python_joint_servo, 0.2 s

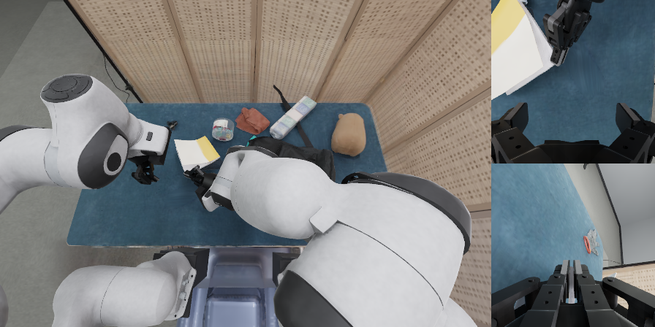R joints 27 12 19 -144 153 136 73, 355 202 146, 36 85 -37, 45 19 87, 5. L joints -1 -41 -1 -154 1 113 45, 331 246 308, 0 2 -100, -100 3 0, 85. Camera 132 -37 857, 37 3 -93, 5 -100 -1
right.servo_j([0.463, 0.207, 0.340, -2.514, 2.672, 2.372, 1.269])
right.gripper.move(0.005)
left.servo_j([-0.010, -0.712, -0.009, -2.683, 0.011, 1.975, 0.788])
left.gripper.move(0.085)

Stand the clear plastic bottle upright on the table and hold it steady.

right.servo_j([0.478, 0.123, 0.368, -2.555, 2.696, 2.392, 1.294])
right.gripper.move(0.000)
left.servo_j([-0.015, -0.622, -0.045, -2.669, 0.011, 2.043, 0.742])
